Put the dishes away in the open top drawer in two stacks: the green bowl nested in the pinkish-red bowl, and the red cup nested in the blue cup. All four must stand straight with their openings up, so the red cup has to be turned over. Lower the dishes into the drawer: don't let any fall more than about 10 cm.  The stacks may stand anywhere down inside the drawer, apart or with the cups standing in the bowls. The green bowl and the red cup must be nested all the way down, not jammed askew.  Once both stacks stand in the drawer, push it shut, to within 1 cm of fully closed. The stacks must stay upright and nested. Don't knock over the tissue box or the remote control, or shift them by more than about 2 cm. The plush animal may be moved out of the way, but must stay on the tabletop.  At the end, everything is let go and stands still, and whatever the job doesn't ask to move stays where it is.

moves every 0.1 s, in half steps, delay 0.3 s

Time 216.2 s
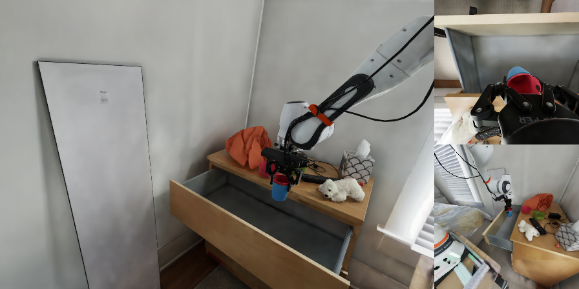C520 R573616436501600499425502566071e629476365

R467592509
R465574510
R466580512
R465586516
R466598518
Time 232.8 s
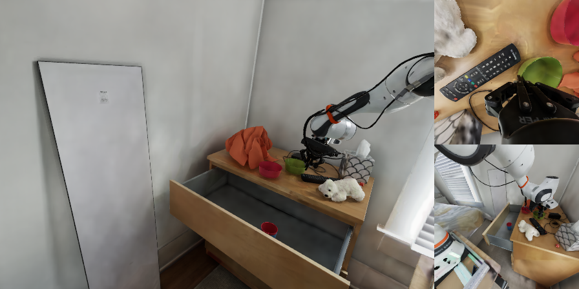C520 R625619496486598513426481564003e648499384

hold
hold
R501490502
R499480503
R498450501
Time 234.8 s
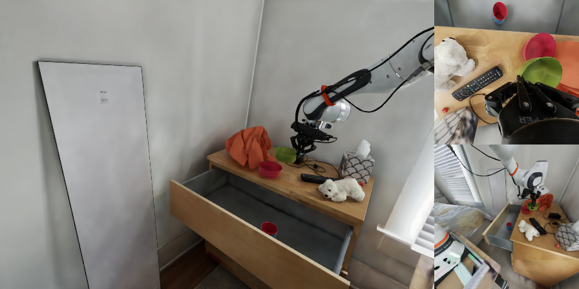C520 R606600488486598512424482563003e641485375

R473498495
R475498496
R478498497
R478498497
R478498499
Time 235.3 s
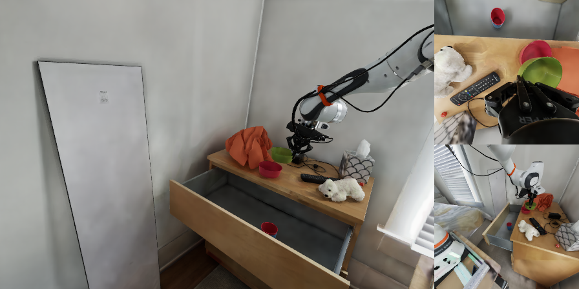C520 R600600486486598512425482563003e639484374

R484498502
R491498503
R493498505
R495498504
R495500504
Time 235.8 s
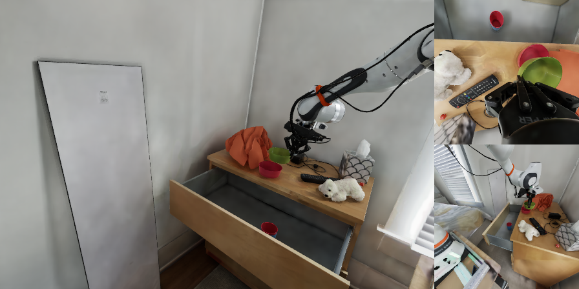C520 R597600484486598511425482563003e638484374

R495500504
R497500503
hold
hold
hold
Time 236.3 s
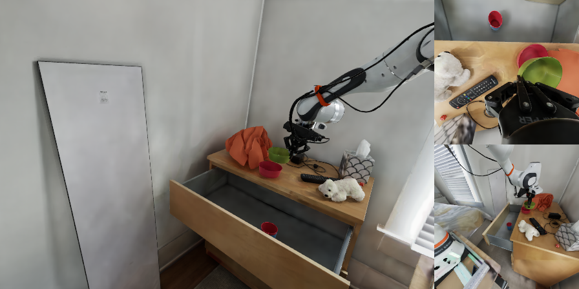C520 R597600485486598512426481564003e637484374

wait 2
R489500498
R479500495
R464504489
R457508485
R459520485
R468530486
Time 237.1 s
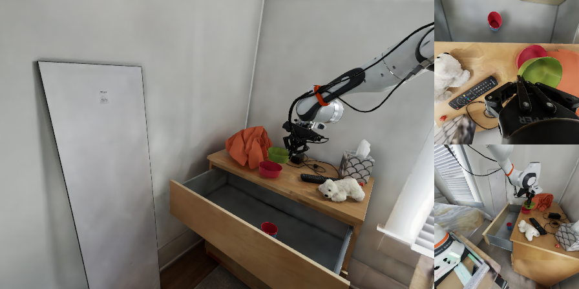C520 R595600484485598512426481564003e637484374

R484542491
R494552496
R500558500
R501560502
R501556502
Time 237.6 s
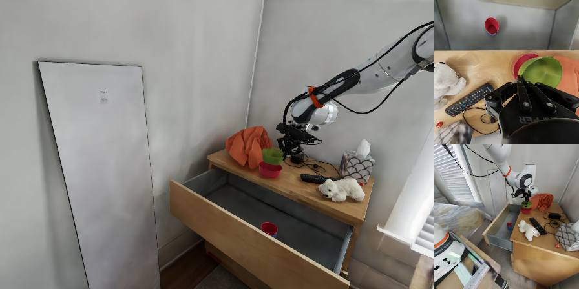C520 R588602482485598512426481564003e634484374

R499552503
R499542504
R499534504
R499524504
R498518505
